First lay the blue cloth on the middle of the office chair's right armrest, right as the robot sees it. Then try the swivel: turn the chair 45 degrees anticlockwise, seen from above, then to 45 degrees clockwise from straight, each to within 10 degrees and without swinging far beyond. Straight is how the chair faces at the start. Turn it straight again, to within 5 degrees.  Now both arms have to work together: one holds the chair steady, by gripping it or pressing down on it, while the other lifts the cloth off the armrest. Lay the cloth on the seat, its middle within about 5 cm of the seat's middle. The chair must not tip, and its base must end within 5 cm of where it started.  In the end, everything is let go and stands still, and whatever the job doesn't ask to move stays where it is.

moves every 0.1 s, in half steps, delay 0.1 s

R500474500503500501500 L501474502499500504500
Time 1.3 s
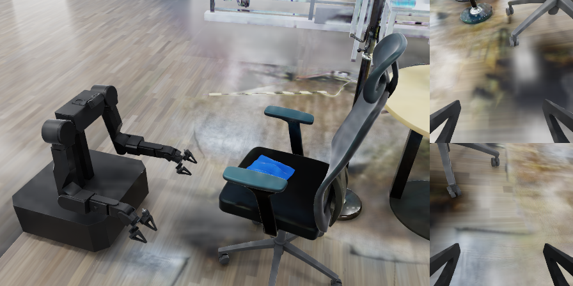C534 R421869589573556462464484408099e311841624 L469867722582555483471514405099e360842764

R502446499506500504500 L503448501498500507500
R509396495506498500500 L508398497495502504500
R513364487504500499500 L514370504495502504500
R512348479501500497500 L520350510497500499500
R510352486503498497500 L516352509497500499500
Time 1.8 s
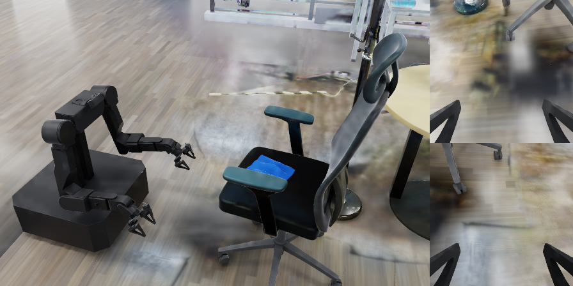C534 R421855590568566467466489407099e314840621 L467854722574565483469510405099e363841764

R506358487503498497500 L508360504496500499500
R502362487503500497500 L506362506496500499500
R502362487501500496500 L504362505496500499500
R501362489501498496500 L503362508497500497500
R497362491501498496500 L498364505497500497500
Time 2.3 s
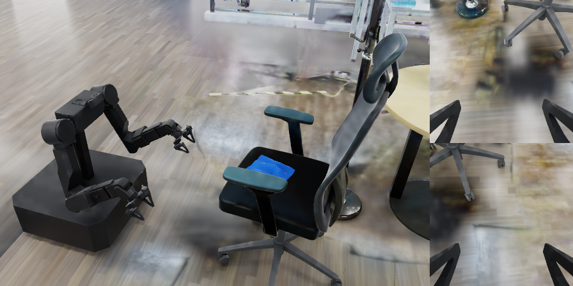C534 R422823589565571474468495405099e324831607 L466821722568570480468505405099e381831768

R496362489500498494500 L496368506497498497500
R494366489500498494500e485344290 L494366502496498495500e666264737
R484374484488494502500 L486374522519502494500e660210726
R481374488485492501500 L474372509514504497500e625214641
R491378511494492496500e504332399 L472366505511502494500
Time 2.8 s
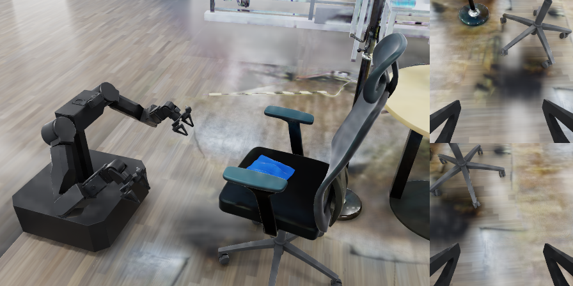C534 R420795586567571478468501405099e327806578 L465796723567571478472497404099e405801791

R489384510493492498500e501340423 L475370500508504491500
R482380496491494499500 L473388495
R482380498496494495500 L472390497502500493500e511338509
R484386501496494495500 L472378499501498489500
R480386496496496493500 L470380498502500489500
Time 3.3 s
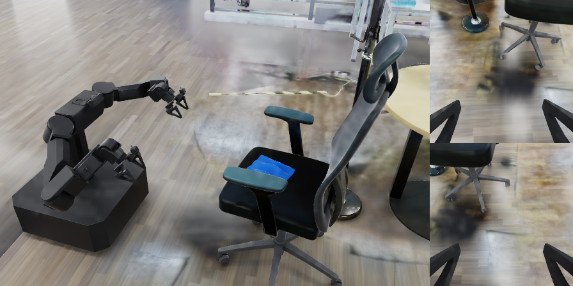C534 R418767587570569483474502404099e328772563 L458766721569570479472498404099e416753799

R479384494496496493500 L467390496502500493500
R478388493496498493500e472400493 L466386495501500489500
R479388488496500493500 L465384491500500487500
R477388482495500491500 L462388488501500489500
R478390486497498492500 L463386483500500487500
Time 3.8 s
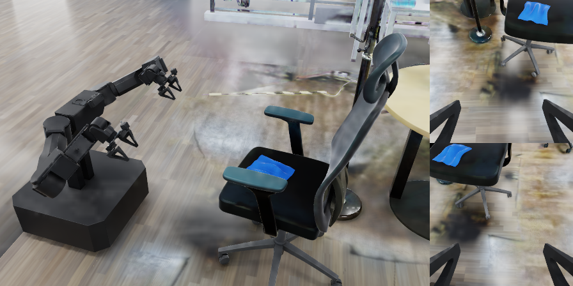C534 R413738588575564485480501402099e324748560 L450739721573565479473499404099e410723799

R478390484497500492500e468422507 L466384486498498488500
R477388482497500491500 L469386489497496491500
R482410483499502492500 L478404493497496491500
R487436486502502495500 L484426495497498492500
R495472491 L495466498
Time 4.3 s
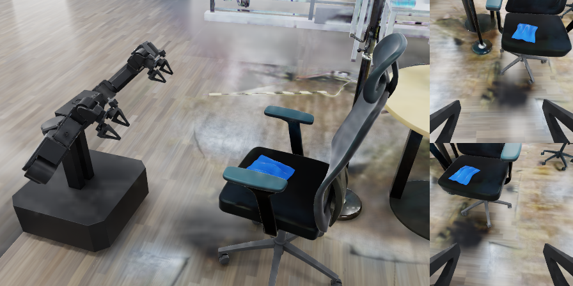C534 R408713588580558486483500401099e319733562 L441714718578559478474500404099e399703796

R500492494 L501486497e488484496
R503504497 L501496497
R501504497 L502492499
R501504497 L501494497
L501494497
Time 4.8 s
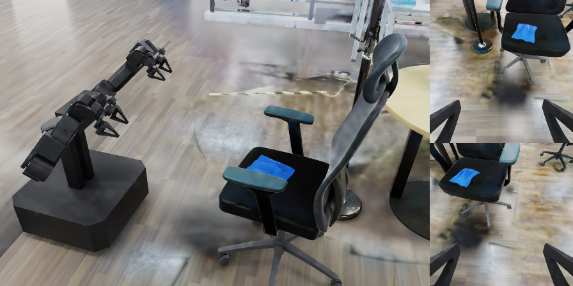C534 R408710587580558486483501402099e318731562 L441712718577560479474499403099e397700796

L501494497
L502496499
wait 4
B504503499
B509506497
B513508496
B516511496
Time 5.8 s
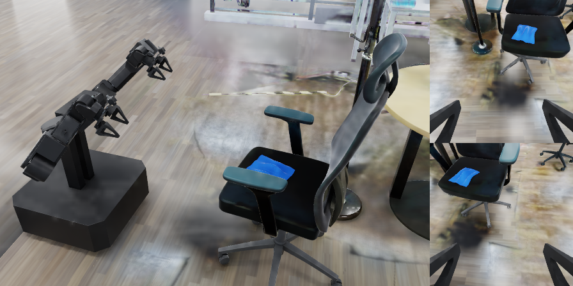C534 R409710586580558486482501402099e319731562 L442711718578559479474499403099e398700796

B517512496
B517512496
B517512496
B517512496
B517512495
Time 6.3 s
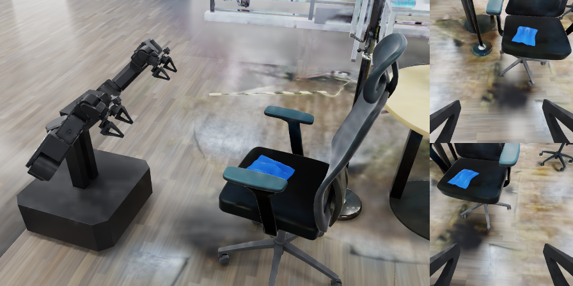C534 R413710587580558485481501402099e323731564 L448711718578559478473499404099e405700796

B517512495
B517512496
B517512496
B517512496
B518512496
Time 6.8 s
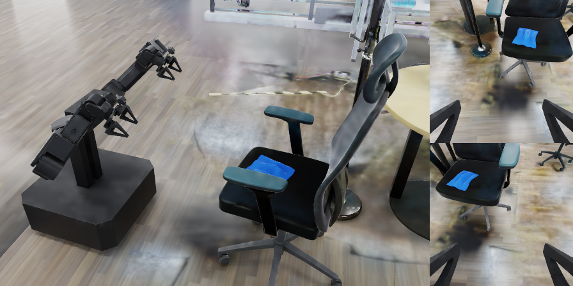C534 R418710587580558484480501402099e327731565 L454711718577559477472499404099e412700796

B518512495
B518512495
B517512495
B517512496
B517512496
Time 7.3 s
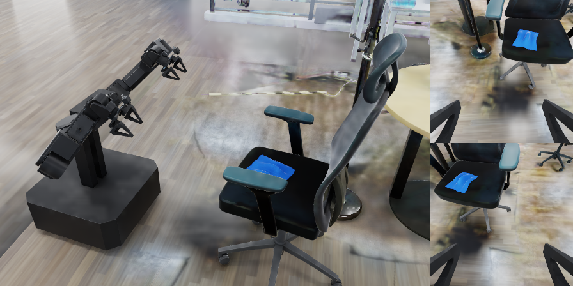C534 R422710587580558483479501402099e332731566 L460711718577559476471499404099e418700797

B517512496
B517512496
B517512495
B517512495
B517512496
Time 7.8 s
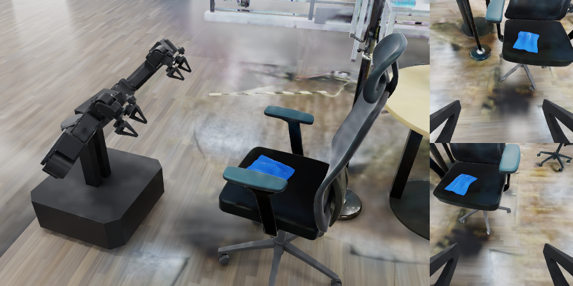C534 R427710588580558483478501402099e336731567 L466711717577559475470499405099e425700797

B517513496
B517513496
B517513496
B517512495
B517512495
